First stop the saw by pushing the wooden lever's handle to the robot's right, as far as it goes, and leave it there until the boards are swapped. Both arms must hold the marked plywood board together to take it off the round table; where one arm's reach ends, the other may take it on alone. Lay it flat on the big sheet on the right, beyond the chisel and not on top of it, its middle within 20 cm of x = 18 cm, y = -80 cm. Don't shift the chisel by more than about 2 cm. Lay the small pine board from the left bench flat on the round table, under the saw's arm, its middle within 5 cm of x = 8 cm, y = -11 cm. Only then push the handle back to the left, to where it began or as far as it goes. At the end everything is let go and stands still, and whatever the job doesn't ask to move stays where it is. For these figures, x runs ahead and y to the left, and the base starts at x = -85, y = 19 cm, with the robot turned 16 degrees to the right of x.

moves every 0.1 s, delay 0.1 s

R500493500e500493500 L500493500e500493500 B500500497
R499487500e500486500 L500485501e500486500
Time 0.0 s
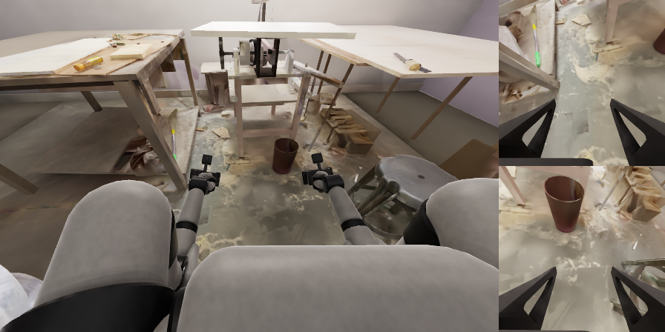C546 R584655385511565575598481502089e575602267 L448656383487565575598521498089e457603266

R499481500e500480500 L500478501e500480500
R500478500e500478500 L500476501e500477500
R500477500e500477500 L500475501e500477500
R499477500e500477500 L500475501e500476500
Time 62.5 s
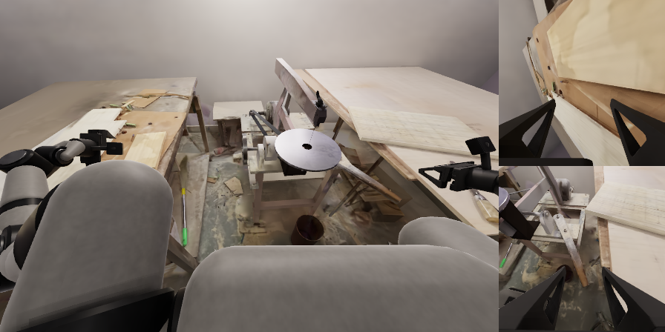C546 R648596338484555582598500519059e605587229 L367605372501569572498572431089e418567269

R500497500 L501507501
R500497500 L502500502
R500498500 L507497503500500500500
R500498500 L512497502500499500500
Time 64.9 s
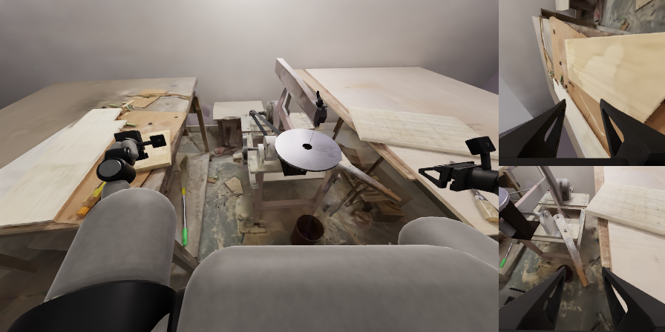C546 R648596338484555582598500519059e605587229 L393598374465554577520584450051e440599254

R500497500 L541501504515484508500
R500498500 L537498502516482509500
R500498500 L543495501517483509500
R500497500 L547496498517483510500
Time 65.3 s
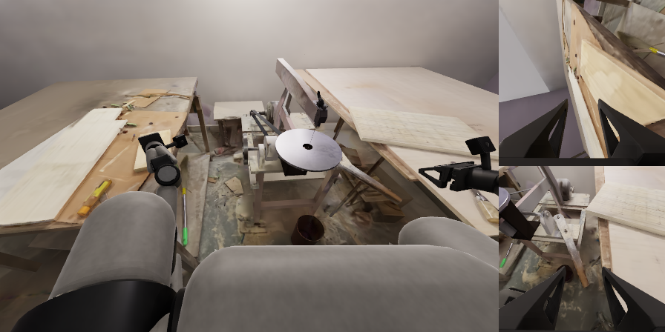C546 R648596338484555582598500519059e605587229 L408597375441530575515595474049e454606255

R500498500 L554501491513489508500
R500498500 L558501484510494507500
R500497500 L550507481508497506500
R500498500 L543518483506499505500
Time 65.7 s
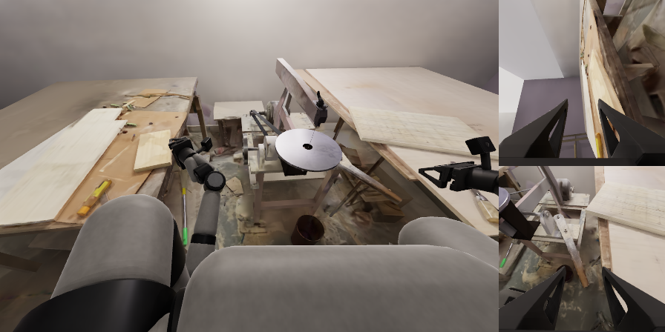C546 R648596338484555582598500519059e605587229 L431598372430509571505600493049e469609255

R500498500 L524532488503499504500
R500497500 L510539493502499503500
R500497500 L503533497
R500498500 L499523497501498500500
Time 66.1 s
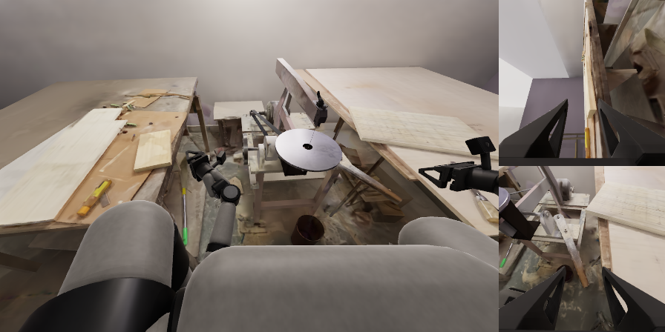C546 R648596338484555582598500519059e605587229 L440611368430501571500600498049e475610252

R500498500 L499508499
R500497500
R500498500 L500496500
R500498500 L500496500
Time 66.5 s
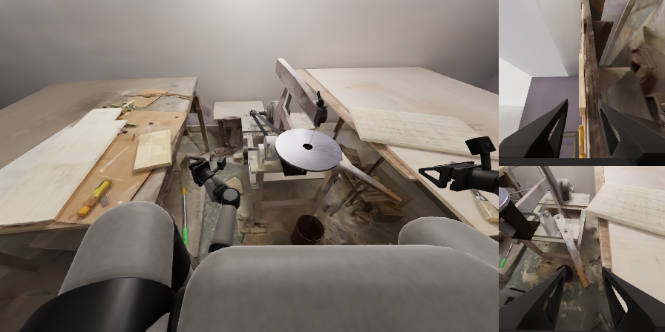C546 R648596338484555582598500519059e605587229 L440616368429501570500600498049e477610252

R500497500 L500496500
R500497500 L500496500
R500498500 L500497500
R500498500 L500497500
R500498500 L499497500
R500498500 L499497500
R500497500 L500498500
R500497500
R500498500 L500498500
R500498500 L500497500
R500497500 L500498500
R500498500
R500498500 L500498500
R500497500 L500498500
R500497500 L500498500
R500498500 L500498500
R500498500 L500497500
R500498500 L500497500
R500498500 L500498500
R500498500 L500498500
R500497500 L500497500
R500497500 L500489500499500499540
R500498500 L500480500497500497540
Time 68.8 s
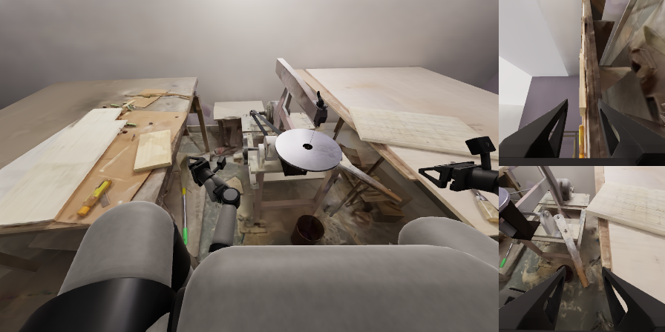C546 R648596338484555582598500519059e605587229 L440615368428502570501600499056e477610252

R500498500 L500460500494500493527
R500498500 L500449499491501491508
R500498500 L486448502490504491500
R500497500 L474459505489507492500
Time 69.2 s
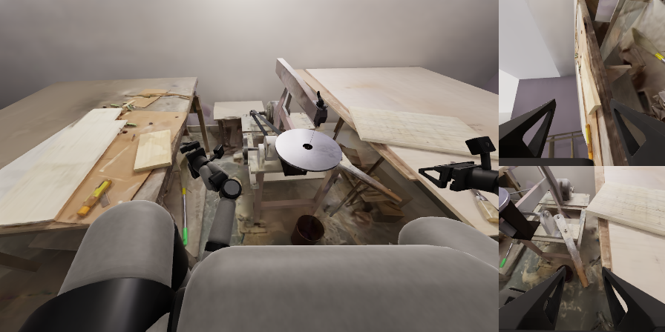C546 R648596338484555582598500519059e605587229 L439601368430517570512599488089e472610252

R500497500 L452477506487511493500
R500498500 L442490509487515493500e441486494
R500498500 L436494509487516495500e440481495
R500498500 L439494511487518495500
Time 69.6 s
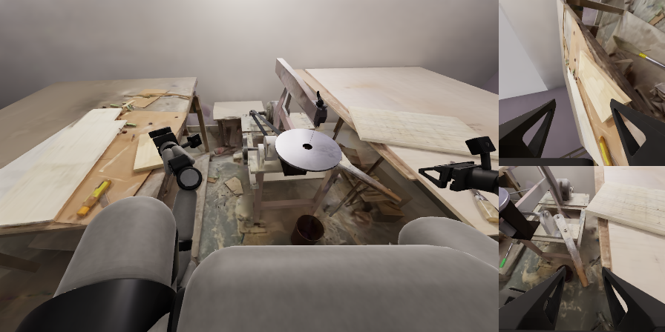C546 R648596338484555582598500519059e605587229 L418595371446538575520593468089e455607252

R500498500 L438493511488518494500
R500497500 L436498511486517494500
R500497500 L441497510487515494500
R500498500 L444492509489514495500
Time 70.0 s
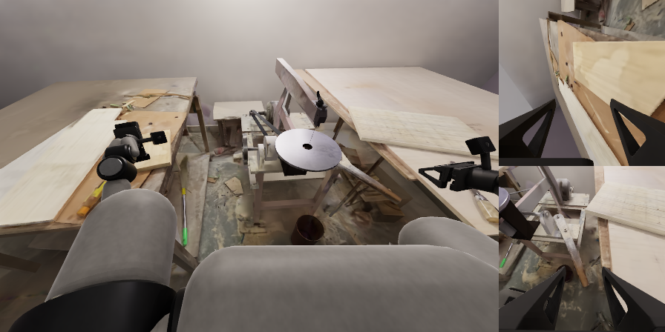C546 R648596338484555582598500519059e605587229 L392595375471556578518583447089e437596254

R500498500 L460492507492511497500
R500498500 L470491504494506499500
R500497500 L489493503497503500500
R500498500 L496497501
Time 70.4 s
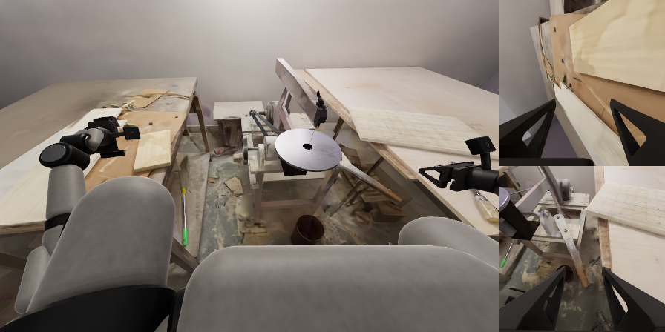C546 R648596338484555582598500519059e605587229 L377593377483563575514577438089e426584261

R500498500 L502499501
R500497500 L502500500
R500497500
R500498500
R500498500
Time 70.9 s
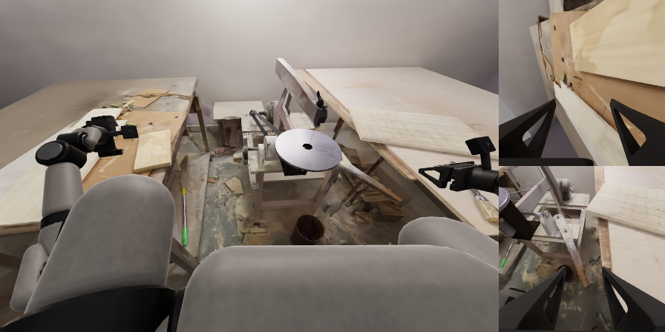C546 R648596338484555582598500519059e605587229 L376593377483564575514577438089e425583262

R500498500 L501499500
R500498500 L501498500
R500497500 L500498500
R500497500 L500497500
R500498500
R500498500
R500498500 L500498500
R500498500 L500498500
R500497500 L500498500
R500497500 L500498500
R500498500 L500497500
R500498500 L500498500
R500497500 L500498500
R500498500 L500498500
R500498500 L499497500
R500497500 L499497500
R500498500 L500498500
R500498500
R500497500 L498503504499502499500
R500498500 L497509507497504499500
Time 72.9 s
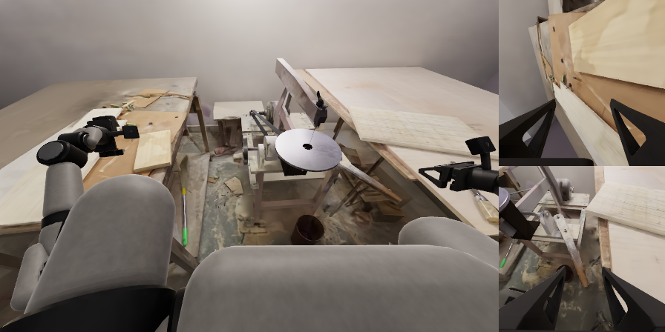C546 R648596338484555582598500519059e605587229 L377594377484565574514576437089e425583262

R500498500 L495514510496505499500
R500497500 L494513514497506500500
R500497500 L496512511499505500500
R500498500 L496510506
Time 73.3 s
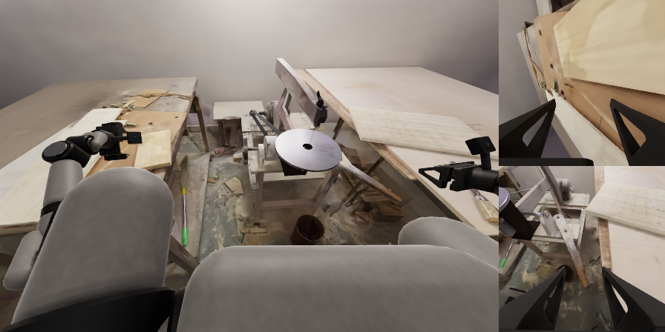C546 R648596338484555582598500519059e605587229 L376603381490570570511571430089e423578267

R500498500 L497510503
R500498500 L499511502
R500498500 L500504501
R500498500 L501498502
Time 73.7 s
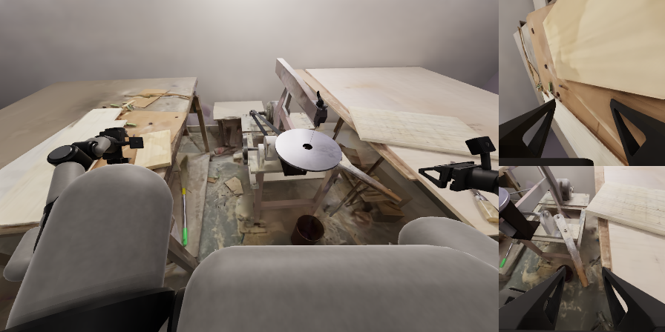C546 R648596338484555582598500519059e605587229 L374609381490570570510571430089e423576268

R500497500 L507495503
R500498500 L512495504501502500500
R500498500 L519496506
R500497500 L520501503500501499500
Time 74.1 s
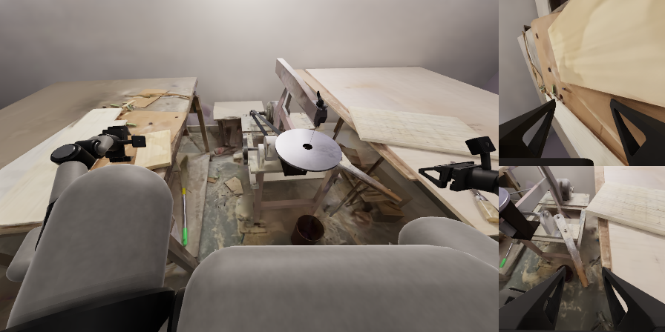C546 R648596338484555582598500519059e605587229 L377607383490569572508572431089e423577268

R500497500 L523502503500499499500
R500498500 L522502503499497499500
R500498500 L518501503500495499500
R500498500 L514501502500495499500
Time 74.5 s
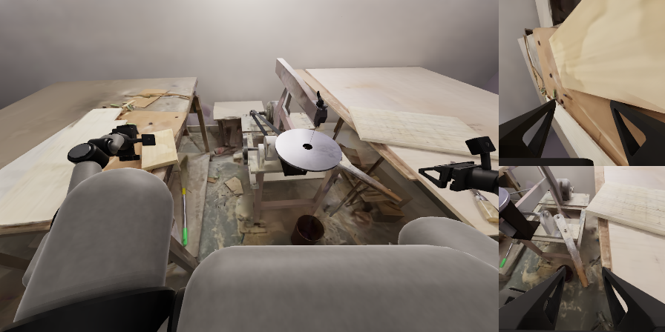C546 R648596338484555582598500519059e605587229 L385607385488569571510572431089e426582267

R500497500 L509502500
R500497500 L505503499
R500498500 L500495498503499500500
R500498500 L497486497507498501500
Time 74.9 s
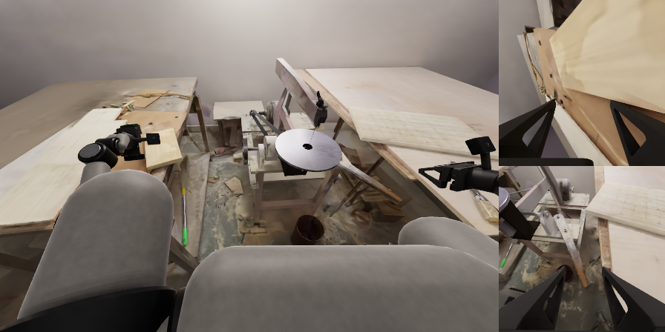C546 R648596338484555582598500519059e605587229 L388607385486569571512572432089e428585266

R500497500 L499476495514495503461
R500498500 L500470493518492505461
R500498500 L518483492518487506475
R500497500 L530496491516482507495
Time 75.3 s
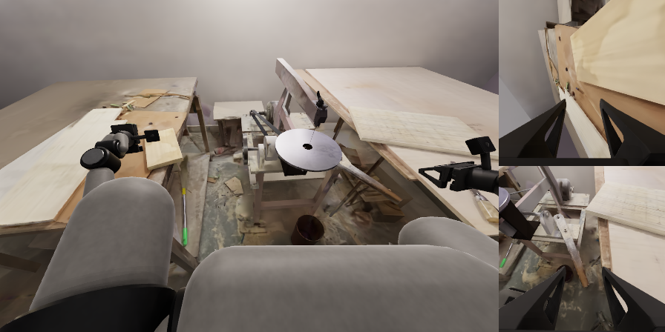C546 R648596338484555582598500519059e605587229 L388597383475553581513585449051e433591261

R500498500 L543503492516481506500
R500498500 L542501492517480506500
R500498500 L544497487517480507500
R500497500 L550496483517481508500
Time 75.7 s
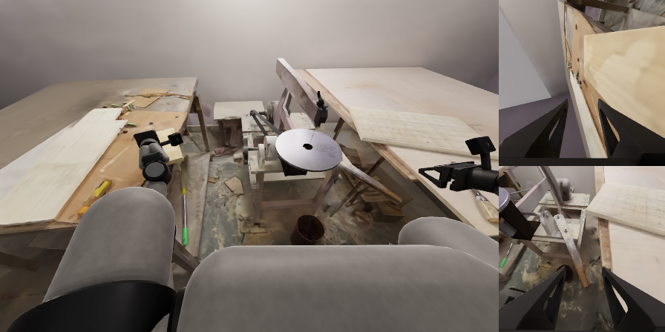C546 R648596338484555582598500519059e605587229 L404597380447530579513595473048e449603257

R500497500 L555499474514489507500
R500498500 L556502467510495505500
R500498500 L548509464507497505500
R500498500 L545515468506499505500
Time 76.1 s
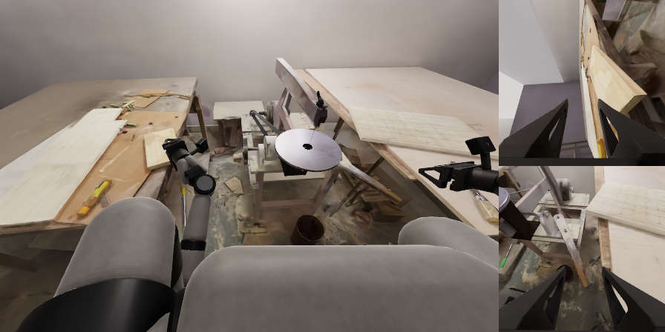C546 R648596338484555582598500519059e605587229 L427597370435510575505600492048e465609251

R500498500 L527528478504499504500
R500497500 L512538488503499503500
R500497500 L501538496
R500498500 L498528497501499500500
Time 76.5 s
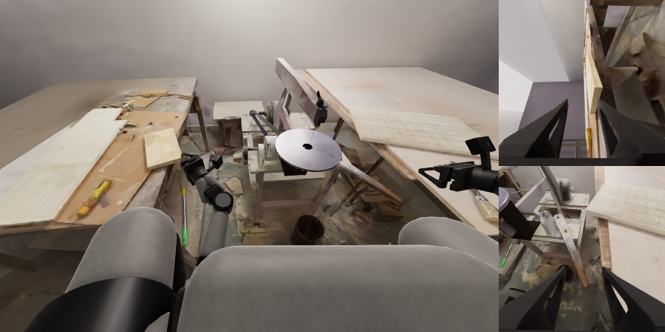C546 R648596338484555582598500519059e605587229 L438609363434501575500600498048e471611244

R500498500 L497511499
R500498500 L499502500
R500498500
R500498500 L499498500
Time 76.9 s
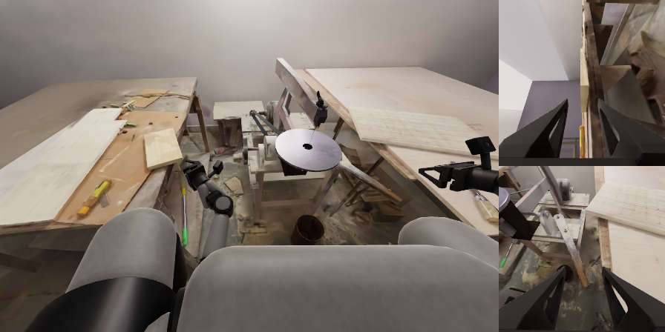C546 R648596338484555582598500519059e605587229 L438614363433501575500600499048e473611244

R500497500
R500497500
R500498500
R500498500
R500498500
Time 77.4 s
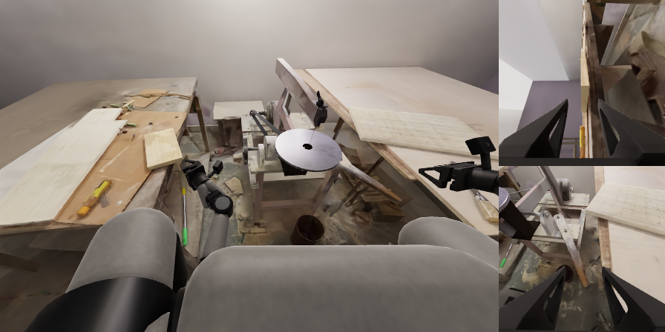C546 R648596338484555582598500519059e605587229 L437614363434501575500600499048e473611245

R500497500
R500497500
R500498500
R500498500 L500498500
R500498500 L500498500
R500498500 L500498500
R500497500 L500498500
R500497500
R500498500 L500498500
R500498500 L500498500
R500498500 L500498500
R500497500 L500498500
R500497500 L500498500
R500498500
R500498500 L500498500
R500498500 L500498500
R500498500 L495498506
R500498500 L491499512500498501500
R500498500 L484497520501497501496
R500497500 L482492526
R500497500 L480490525
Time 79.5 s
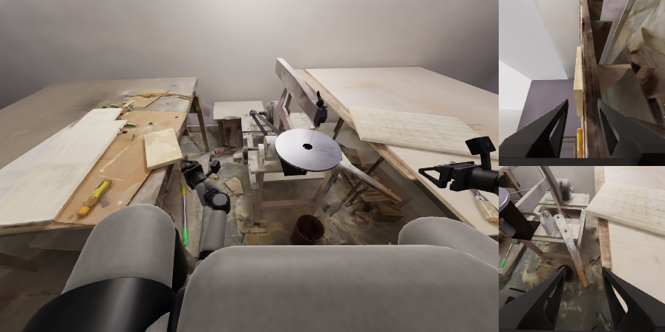C546 R648596338484555582598500519059e605587229 L433617367432501573500600498046e473611249

R500498500 L483491523
R500498500 L486492520
R500497500 L488492517
R500497500 L494491511501500500460
